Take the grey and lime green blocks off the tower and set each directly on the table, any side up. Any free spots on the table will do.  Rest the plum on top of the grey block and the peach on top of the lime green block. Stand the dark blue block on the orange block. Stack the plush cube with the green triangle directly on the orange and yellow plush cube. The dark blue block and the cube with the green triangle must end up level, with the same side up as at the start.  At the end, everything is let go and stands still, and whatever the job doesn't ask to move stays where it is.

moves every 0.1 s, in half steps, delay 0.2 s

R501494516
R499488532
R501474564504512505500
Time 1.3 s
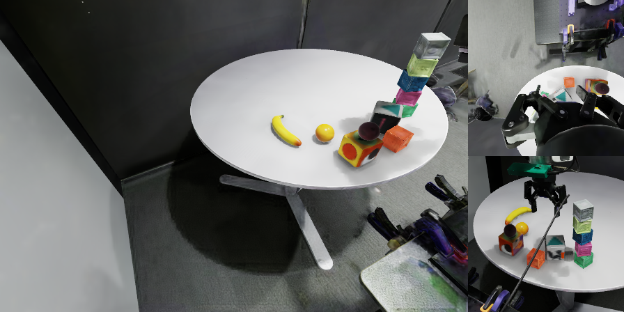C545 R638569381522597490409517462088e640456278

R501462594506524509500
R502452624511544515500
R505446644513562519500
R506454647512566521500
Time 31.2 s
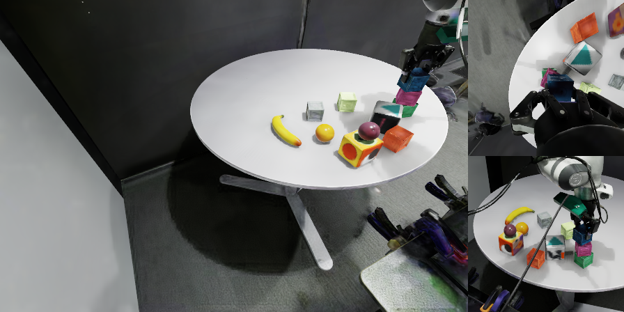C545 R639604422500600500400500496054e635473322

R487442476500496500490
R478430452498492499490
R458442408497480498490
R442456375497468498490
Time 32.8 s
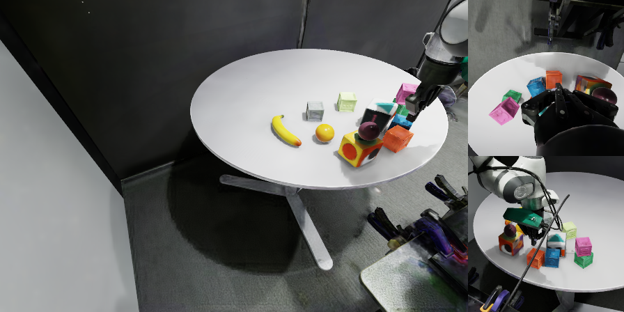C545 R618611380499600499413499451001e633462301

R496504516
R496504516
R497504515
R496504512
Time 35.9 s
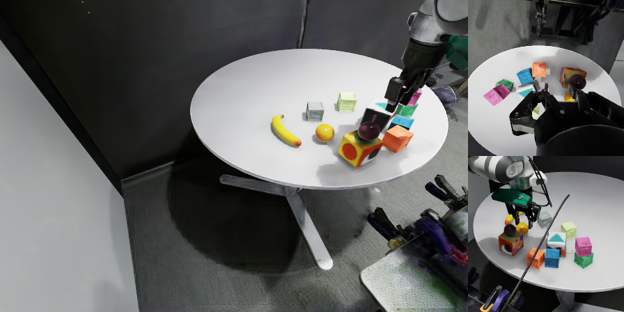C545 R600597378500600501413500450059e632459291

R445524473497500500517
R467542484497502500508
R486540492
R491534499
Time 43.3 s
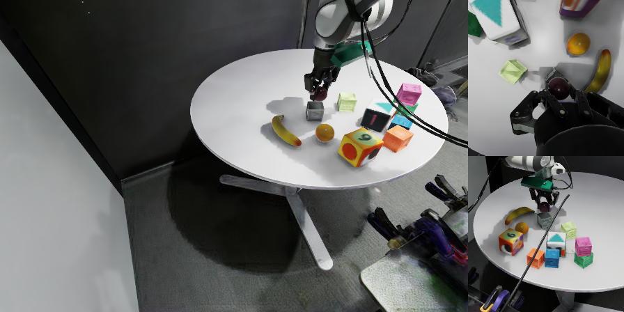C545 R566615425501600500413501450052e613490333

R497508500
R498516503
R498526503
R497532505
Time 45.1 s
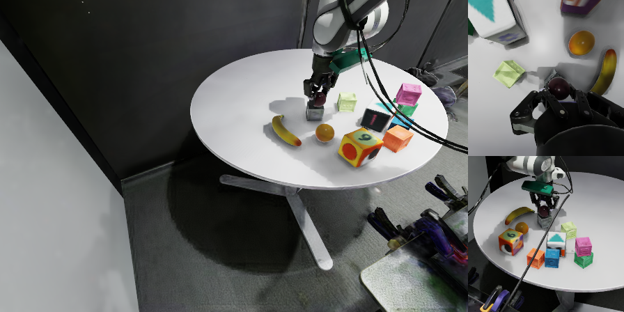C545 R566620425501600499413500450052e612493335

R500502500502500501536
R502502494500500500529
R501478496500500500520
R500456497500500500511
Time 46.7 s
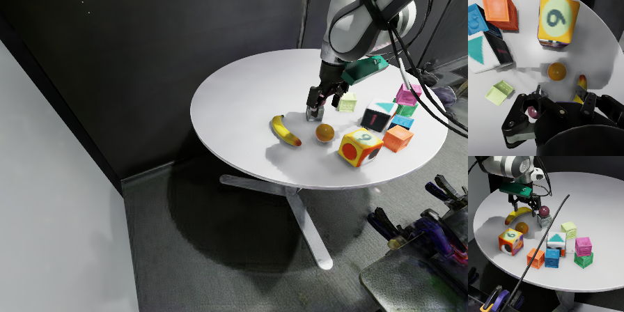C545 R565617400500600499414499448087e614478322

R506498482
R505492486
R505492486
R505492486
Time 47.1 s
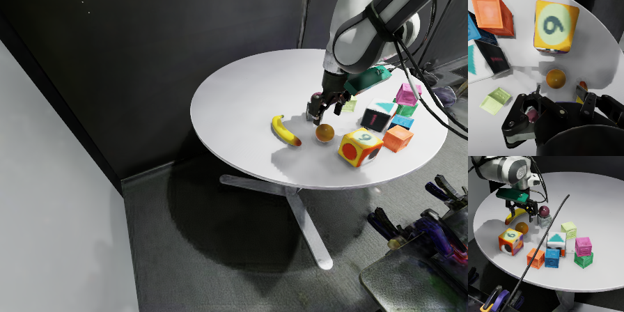C545 R566620396499600499414499449087e614478322

R505492486
R504492488
R503490490
R502492494
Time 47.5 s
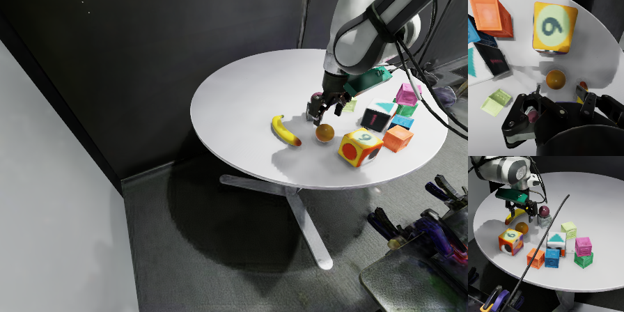C545 R566620395500600499413499451087e614477321

R502494497
hold
hold
hold
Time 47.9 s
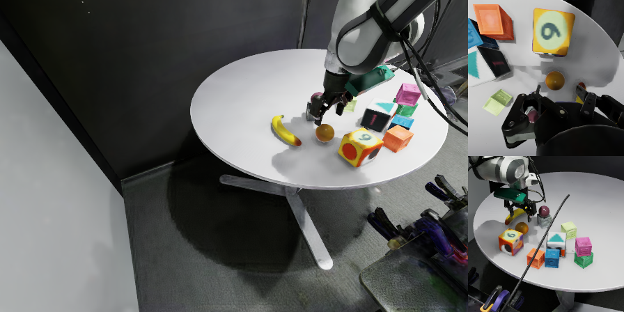C545 R566619394500600500413500451087e614476320

R500504503
R500502503
R500502503
R500502503
R500502503
R500502503
R500502503
R500502503
R500502503
R500502503
R499502502
R498502503
R498502503
R498514503
R497526505
R497546505
R495560507
R497566508
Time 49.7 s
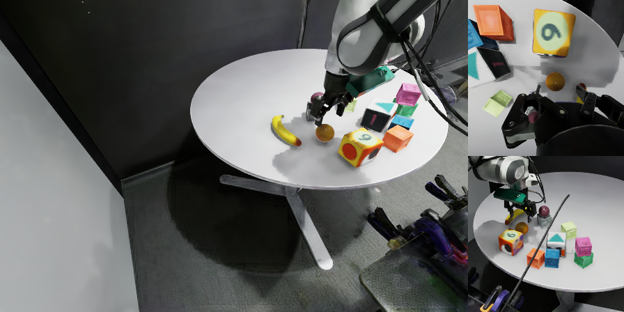C545 R567620394500600499413500451087e614477321

R496568509
R496558509
R495548511
R495530511
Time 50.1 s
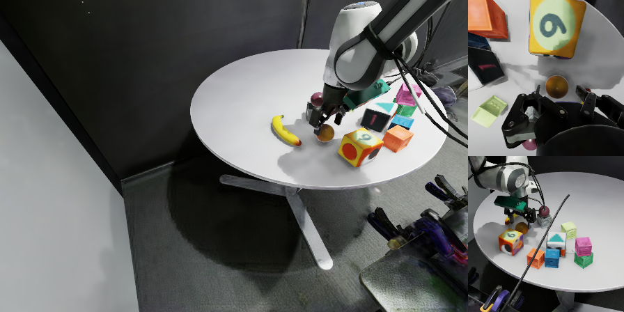C545 R567629393500600499413500450087e612481325

R495516511
R495506511
R496502509
R497502505
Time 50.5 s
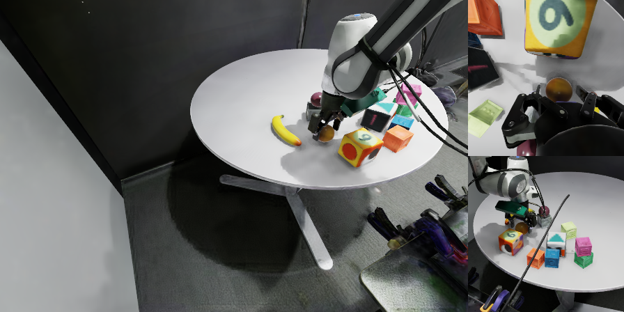C545 R567633394500600499413499450087e611484327

hold
hold
hold
hold
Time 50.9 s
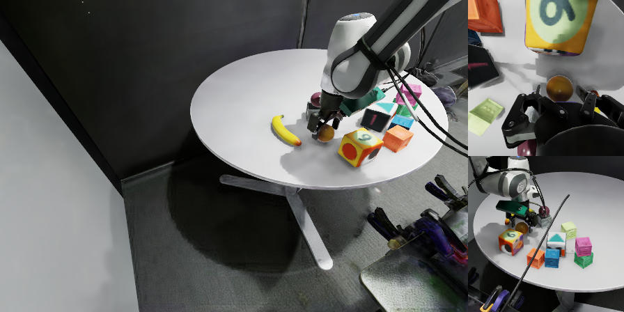C545 R567634395500600499413500450087e611484327

hold
hold
hold
R502498501500500500460
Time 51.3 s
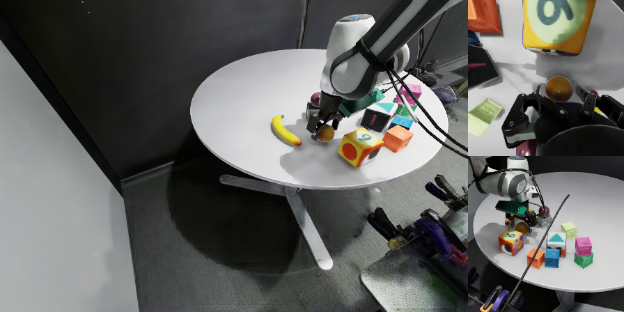C545 R566634395500600499413500450087e610485327

R500498500500500500460
R500498500500500500460
R500498500500500500460
R500498500500500500460
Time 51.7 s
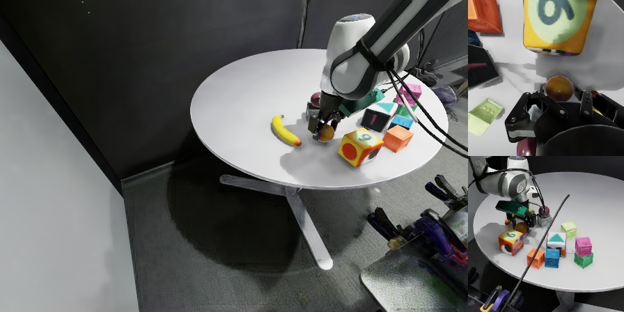C545 R566634395500600500413500451070e610485327

R501498498500500500460
R501498498500500500460
R501496498500500500460
R501478498
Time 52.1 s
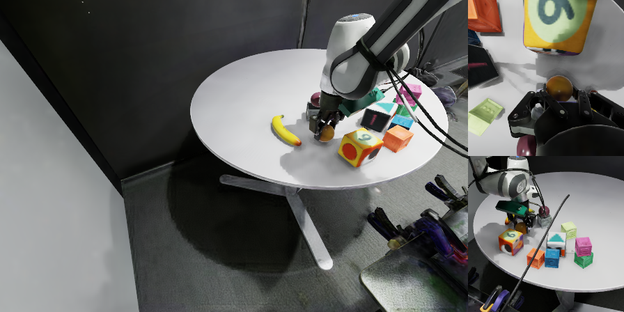C545 R566634395500600500413500451061e610485327

R501460498
R510426510
R520398520
R546382543
R567376565
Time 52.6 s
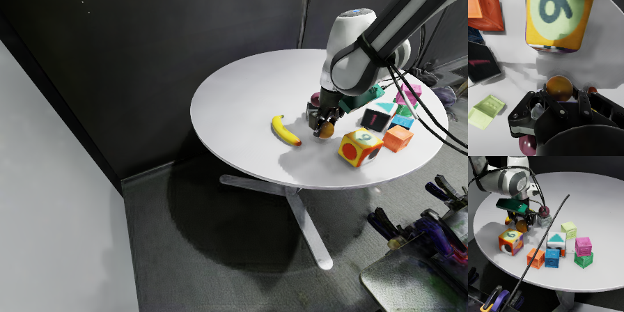C545 R566630397500600501413500451061e611483326

R586390586
R595408600494496501490
R598430610493496503490
R595446615493496503490
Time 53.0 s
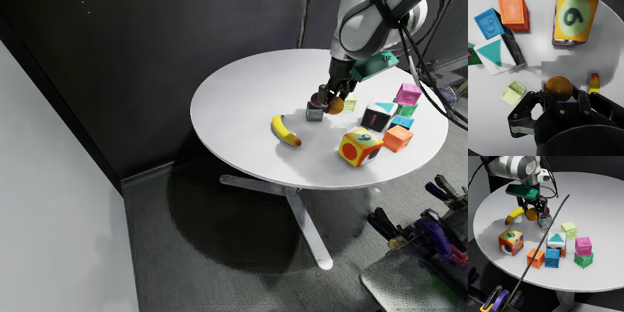C545 R575613408502600502412503452061e617477323

R584470612494496505490
R574494610494494505490
R554532590494494505490
R538562574494494505490
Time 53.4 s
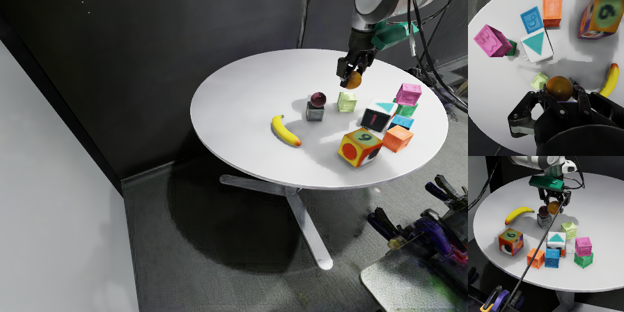C545 R592603426503600503412504453061e623478326

R515574548493496507490
R502576528493496507490
R493552517494496505490
R489528512495496507490
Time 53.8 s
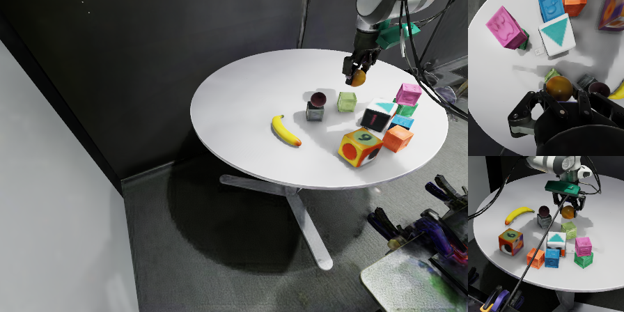C545 R600610435503600502412503452061e625485333

R490508510498496506490
R490500507498496506490
R492498504498496506490
R492500501498496506490
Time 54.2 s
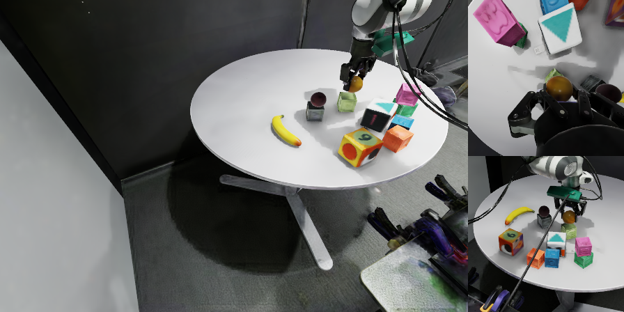C545 R600615437503600500412503452061e624490337

R493502500498496506490
R496504499
hold
hold
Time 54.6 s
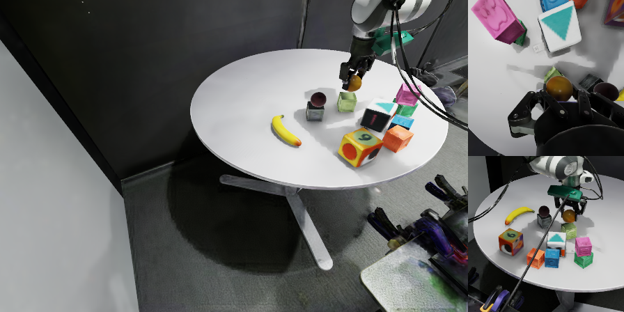C545 R598614437501600500413501451061e624490337

hold
hold
hold
hold
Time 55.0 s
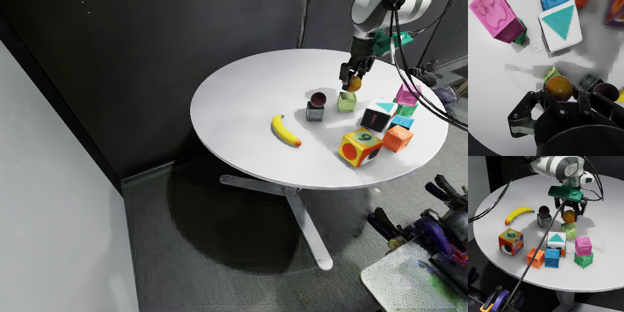C545 R599615437500600500413500450061e624490337

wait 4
R500506500
R499514502
R499522502
R498530503
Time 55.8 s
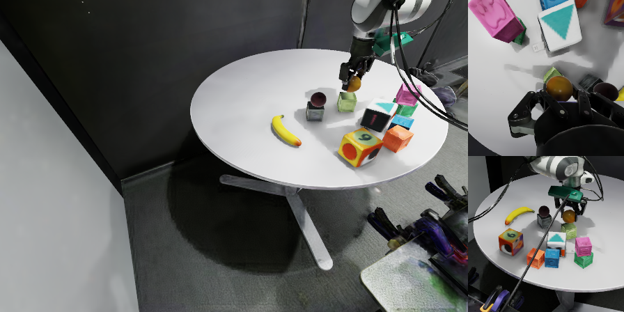C545 R598615437500600500413500450061e625490337

R498530506
R497526508
R497516510
R497510510
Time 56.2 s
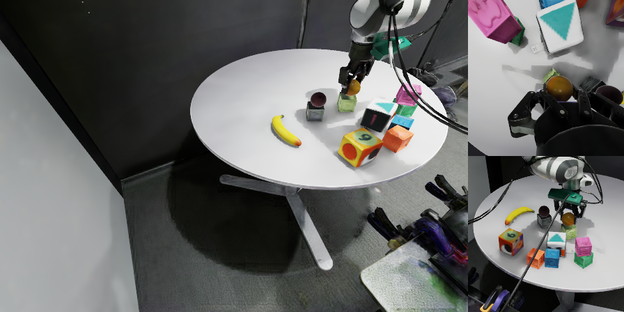C545 R598619436500600498413499450061e624492338

R497504510
R499502509
R499502509
R499502509
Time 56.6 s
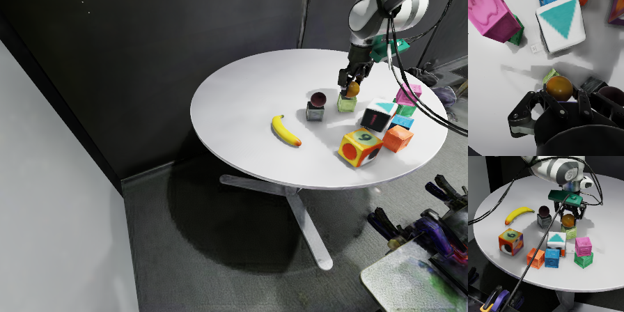C545 R598620437500600498413499450061e624493339

R498504506
R500504503
hold
hold
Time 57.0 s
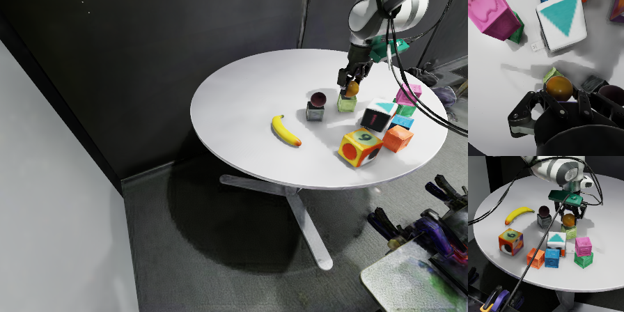C545 R598620438500600500413499450061e624493339

hold
hold
R500498500501500498527
R500498500501500498527
R500498500498500499527
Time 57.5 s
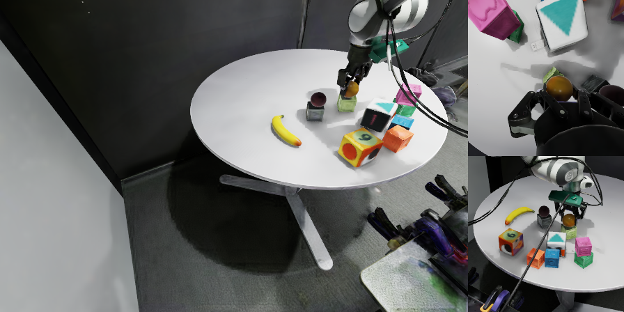C545 R598620438499600500413499450061e624493339

R500498497498500499520
R500478497498500499511
R501458498
R503428492
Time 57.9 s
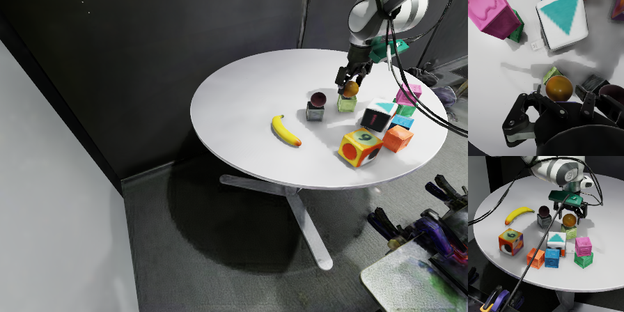C545 R598620438499600500413500450086e624493339

R507402483
R521404454497492498500
R535414427497484498500
R557450386494470498500
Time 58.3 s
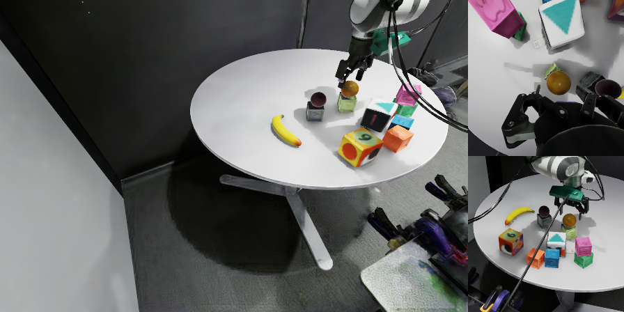C545 R598613440499600502413500450087e625490337

R575480354494458498500
R581506342497452498500
R583522340498452499500
R564528366500462497500
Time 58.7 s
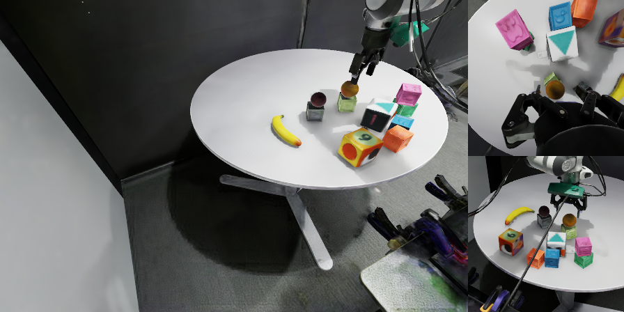C545 R604608429499600500421500438087e628481330

R545528397501474498500
R523512433501484498500
R512498459501490498500
R507488476501494498500
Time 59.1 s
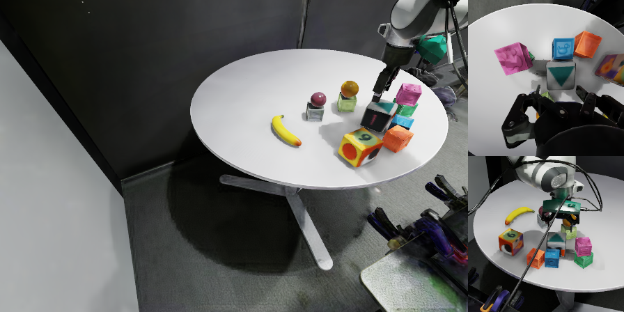C545 R613614413499600499433499426087e632475324

R506482485
R506482485
R506482485
R505484486
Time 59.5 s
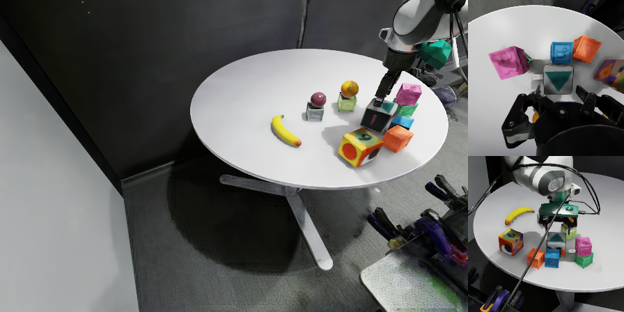C545 R613616411500600499434499425087e632474323

R505488489
R505494493
hold
hold
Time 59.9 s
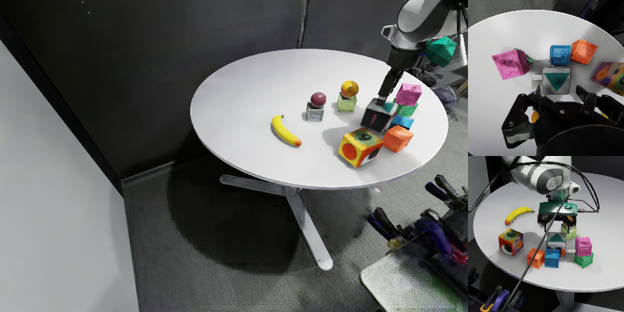C545 R614613409500600500435500424087e633473321

R498504503
R498504503
R498504503
R499504504
R499504504
R499504504
R499504504
R499504504
R499504504
R499504504
R499502504
R499502504
R499500504
